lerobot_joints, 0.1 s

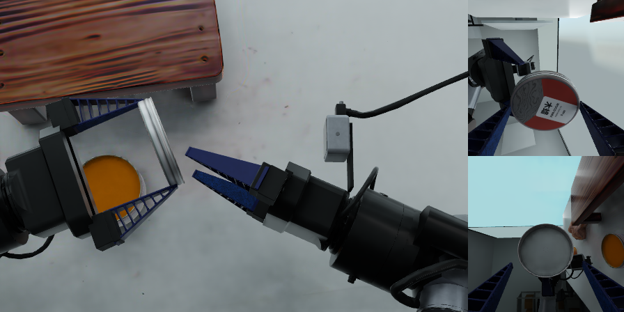R joints -24 -51 66 -113 -60 -21 -26, 321 47 215, 57 82 1, 1 0 -100, 102. L joints -8 24 6 -84 117 80 6, 347 93 215, 26 -97 -1, 97 26 0, 97. Camera 171 29 857, 23 -3 -97, -13 -99 0
{"right_j1.pos": -24.2, "right_j2.pos": -51.0, "right_j3.pos": 66.0, "right_j4.pos": -113.2, "right_j5.pos": -60.0, "right_j6.pos": -21.2, "right_j7.pos": -26.4, "right_grip.pos": 99, "left_j1.pos": -7.5, "left_j2.pos": 23.6, "left_j3.pos": 5.9, "left_j4.pos": -84.3, "left_j5.pos": 116.8, "left_j6.pos": 80.3, "left_j7.pos": 6.3, "left_grip.pos": 94}

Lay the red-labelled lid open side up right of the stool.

{"right_j1.pos": -24.4, "right_j2.pos": -49.6, "right_j3.pos": 65.1, "right_j4.pos": -112.3, "right_j5.pos": -60.5, "right_j6.pos": -20.2, "right_j7.pos": -26.9, "right_grip.pos": 100, "left_j1.pos": -7.5, "left_j2.pos": 23.6, "left_j3.pos": 5.9, "left_j4.pos": -84.3, "left_j5.pos": 116.8, "left_j6.pos": 80.3, "left_j7.pos": 6.3, "left_grip.pos": 55}
